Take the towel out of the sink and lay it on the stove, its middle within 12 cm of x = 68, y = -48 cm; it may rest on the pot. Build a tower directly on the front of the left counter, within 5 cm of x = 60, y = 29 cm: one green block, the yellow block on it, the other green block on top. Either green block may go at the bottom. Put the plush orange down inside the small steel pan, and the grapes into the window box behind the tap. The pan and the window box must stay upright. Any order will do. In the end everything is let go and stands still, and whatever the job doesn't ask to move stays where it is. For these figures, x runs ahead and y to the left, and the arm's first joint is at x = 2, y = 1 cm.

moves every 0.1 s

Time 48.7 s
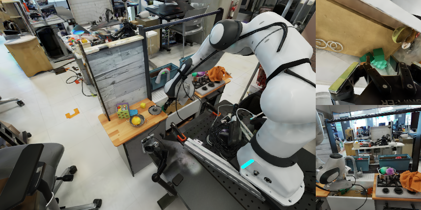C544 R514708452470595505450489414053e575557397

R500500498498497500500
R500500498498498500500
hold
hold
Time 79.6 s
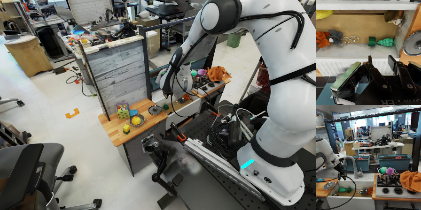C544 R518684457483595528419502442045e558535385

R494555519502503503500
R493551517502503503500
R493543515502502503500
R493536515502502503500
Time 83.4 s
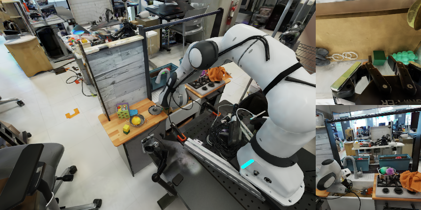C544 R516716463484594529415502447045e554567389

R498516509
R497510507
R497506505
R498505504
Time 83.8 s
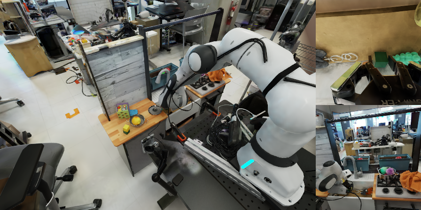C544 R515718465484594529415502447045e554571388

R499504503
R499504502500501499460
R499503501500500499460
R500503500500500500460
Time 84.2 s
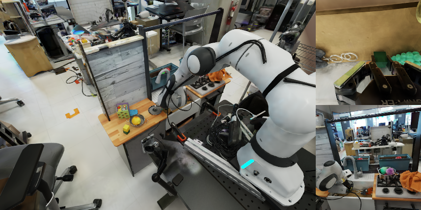C544 R515719465485595529415503448031e553572388

R500502500500500500468
R501502500500500500470
R501502500500500500470
R501501500500500500470
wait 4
R502490497
R503480494
R504462490
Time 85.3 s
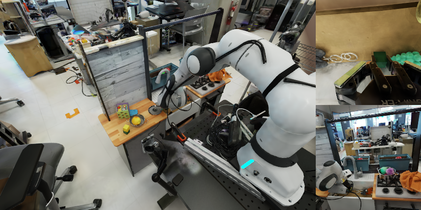C544 R515719465485595529415503448030e553570387

R505445487500499500490
R504426483500497501490
R502413479499494501490
R501428478499494501490
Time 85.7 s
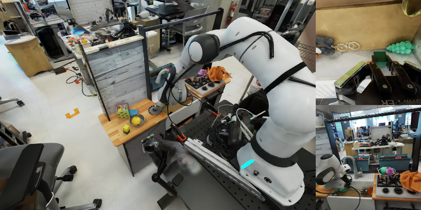C544 R515705465484594530415503447030e553558388

R501425475499493502490
R500423472499491502490
R494419465499489502490
R496435468499490501490
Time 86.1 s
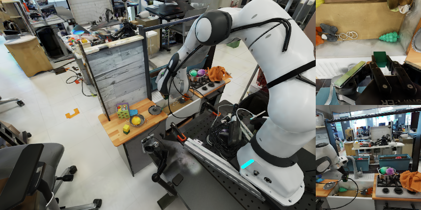C544 R512687463481594529418501443030e556542386

R493434462499488501490
R487448456499487501490
R482456451500487501490
R479462448500487501490
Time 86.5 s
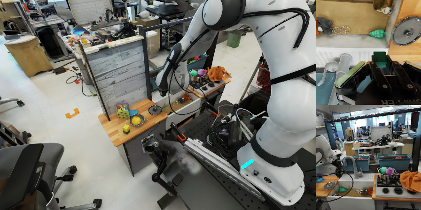C544 R507676456477593527422499438030e558531383

R486471459501489501490
R485477460502489501490
R482481460503489501490
R477484457503488501490
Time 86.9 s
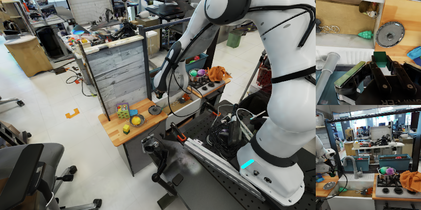C544 R500673446474593525426497432030e558526381

R482484464503490501490
R480484464503490501490
R478483463504490501490
R475483459504489502490
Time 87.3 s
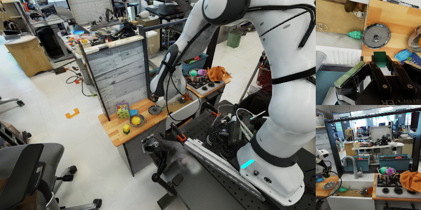C544 R492673436470593523432496427030e555526378

R481483466504490501490
R480483465504490502490
R479483464504490502490
R475484460504489502490
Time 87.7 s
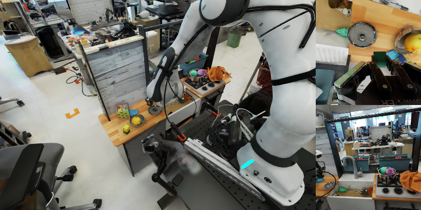C544 R484672428467592522437496423030e551526376

R482484467504491502490
R480485465504490502490
R478486464504490502490
R474486461504489503490
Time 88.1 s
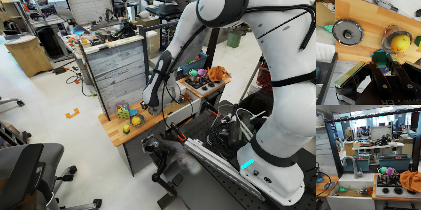C544 R476672419464591521442496418030e548526373

R480487468504491502490
R479488466504491503490
R478489465504491503490
R474490461505490503490
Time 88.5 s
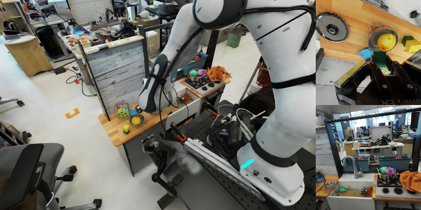C544 R468671410461590520448497415030e544526370

R480490469504491503490
R478490467504491503490
R476490467504491504490
R471489464505491504490
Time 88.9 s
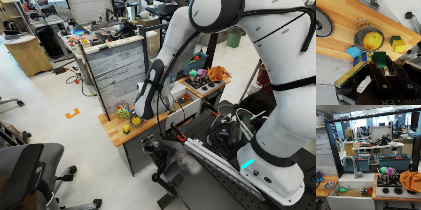C544 R461671401458589519454497411030e540527366

R477490471505492504490
R477495472505492504490
R479499476504493503490
R480502478504494503490
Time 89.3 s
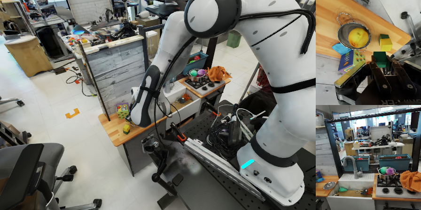C544 R455672393456588518459498409030e536529363

R481502481504494503490
R487504487504495503490
R492505493504496503490
R496504498504497502490
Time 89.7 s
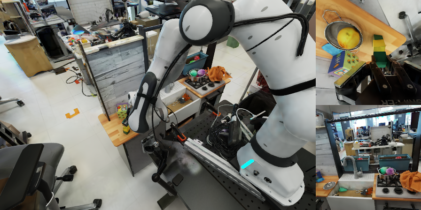C544 R451676389454587517461498408030e533533362

R497503499504497502490
R497501499504496502490
R496500498504496502490
R496500497504496502490
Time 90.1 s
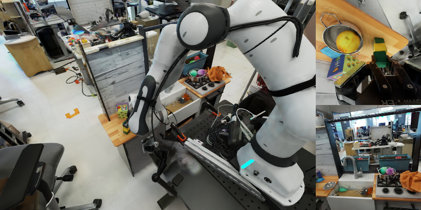C544 R451679389454587517461498408030e532536362

R496498497504496502490
R498498496503496501490
R499498496503496501490
R500498496503496501490
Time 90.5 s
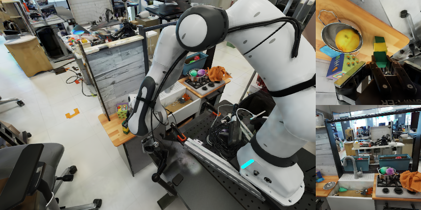C544 R450679389453586518460498408030e532537362

R501498495503496501490
R501498495503496501490
R501497495502496500490
R502497496502496500490
R502497496501497500490
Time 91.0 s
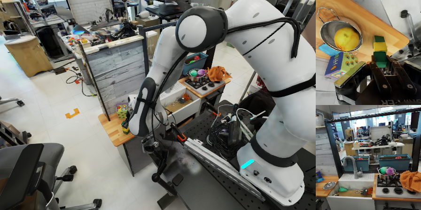C544 R449679389452586519463499407030e532538362

R503497497
R503497498
R503498499
R503498499
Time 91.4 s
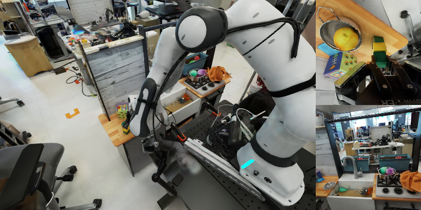C544 R450679388452586519464500407030e532538363

R502498499
R502498500
R502498500
R502498500
R502498500
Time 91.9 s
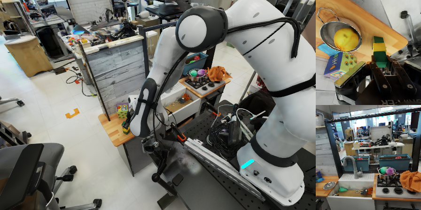C544 R450679388452586519464500407030e532538363

R501498500
R500498500
R499498501
R498498500
